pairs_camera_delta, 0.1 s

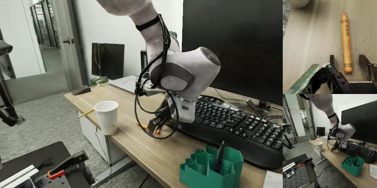R 52 133 688, -36 66 66, 68 -29 67, 48. Camera 392, -5 -93 -36

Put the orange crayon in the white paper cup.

position x=+0 y=-1 z=+2 rotation rx=+0.1 ry=+0.0 rz=+0.0 grip=-40
